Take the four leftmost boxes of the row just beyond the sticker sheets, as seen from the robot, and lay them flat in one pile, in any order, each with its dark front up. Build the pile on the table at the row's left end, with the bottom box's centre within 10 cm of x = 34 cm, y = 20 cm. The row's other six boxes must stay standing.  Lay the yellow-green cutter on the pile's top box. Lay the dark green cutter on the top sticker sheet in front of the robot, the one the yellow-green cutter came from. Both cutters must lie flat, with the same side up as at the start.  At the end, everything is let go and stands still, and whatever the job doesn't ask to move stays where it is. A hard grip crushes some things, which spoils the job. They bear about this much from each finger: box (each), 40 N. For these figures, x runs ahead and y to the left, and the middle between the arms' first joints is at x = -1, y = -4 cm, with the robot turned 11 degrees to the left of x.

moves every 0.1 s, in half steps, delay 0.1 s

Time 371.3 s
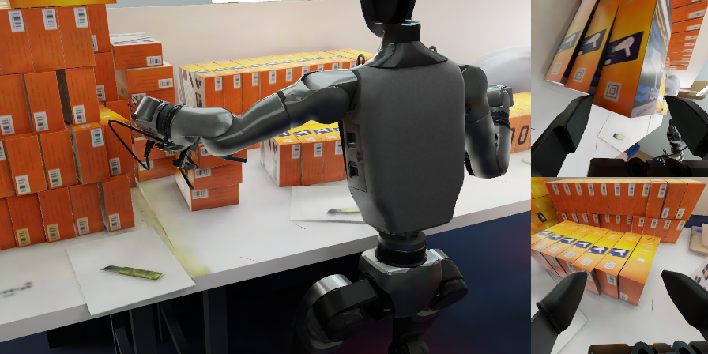C524 R596590564433528569572505569082e614599500 L466600515530552580535416542081e481571459

L503490490506498506500
L502494492
L506490494505504512500
L509482491507510520500
L507488492505510516500
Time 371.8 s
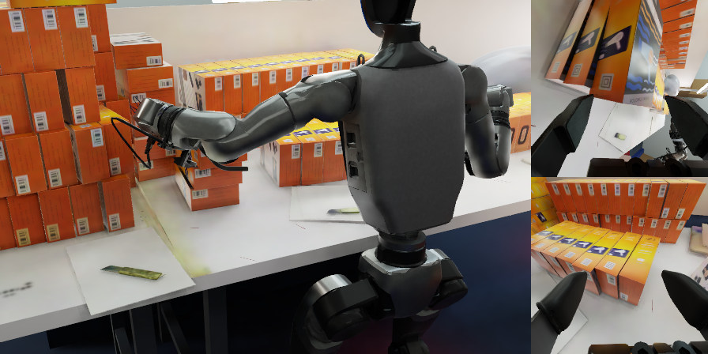C524 R596590564433528569572505569082e614599500 L467596514529550582541416536081e482571454

L500498496501504510500
L495504497
L496504498
L496510495
L496508495
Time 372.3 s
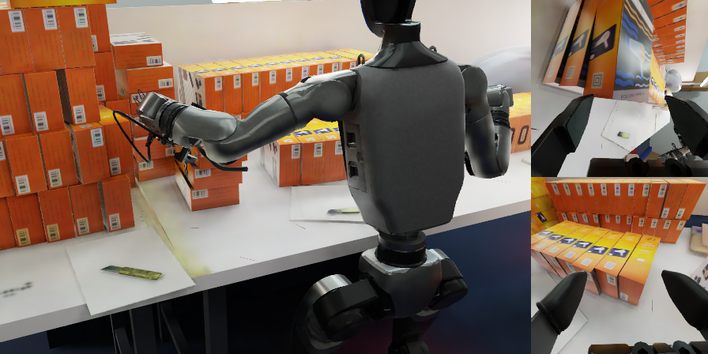C524 R596590564433528569572505569082e614599500 L468595514529549582545417533081e482571453

L497508496
L498504499
hold
hold
hold
